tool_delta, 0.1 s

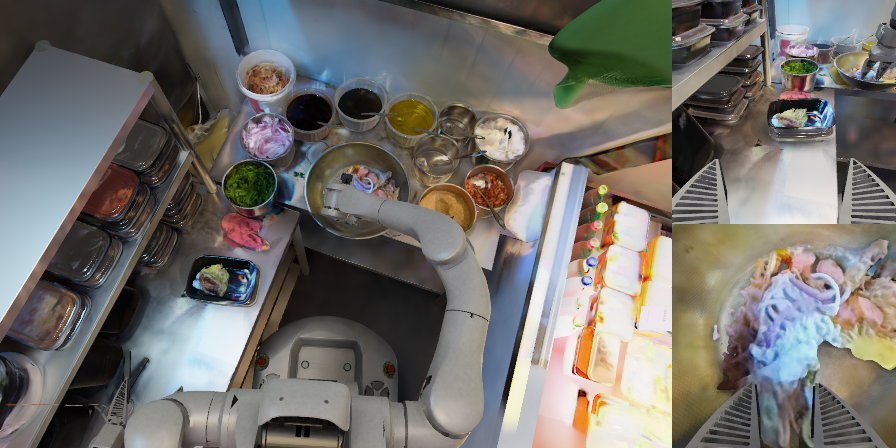R 23 1350 538, 7 95 29, 97 0 -23, 53. L -431 1129 7, 11 57 82, 99 0 -14, 119. Camera 1407, 0 94 34, 100 0 0

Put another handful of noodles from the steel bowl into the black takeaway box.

R517503469500501500498 L500500500
